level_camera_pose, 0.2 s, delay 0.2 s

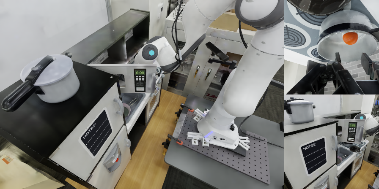R -39 596 734, -21 78 59, -95 0 -33, 41. Camera 691, 0 75 66, 100 0 0
R490649433479578559405500467041

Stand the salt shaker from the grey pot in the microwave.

R489658434480579558405500468041
